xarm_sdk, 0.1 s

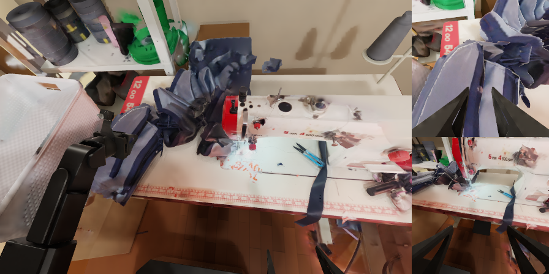R 326 -306 110, 91 18 -39, 19 -98 0, 99. L 594 174 82, 71 -12 -69, -16 -99 0, 42. Camera 341 -175 592, 46 16 -87, 12 -99 -12
right.set_servo_cartesian([326.2, -306.0, 109.9, 179.4, -67.3, 11.7])
right.set_gripper_position(841)
left.set_servo_cartesian([594.4, 174.3, 82.4, 179.8, -46.2, -9.0])
left.set_gripper_position(357)

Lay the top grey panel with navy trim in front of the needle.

right.set_servo_cartesian([326.3, -306.1, 109.9, 179.3, -67.4, 11.7])
left.set_servo_cartesian([594.5, 173.1, 72.4, 180.1, -45.9, -9.1])
left.set_gripper_position(351)
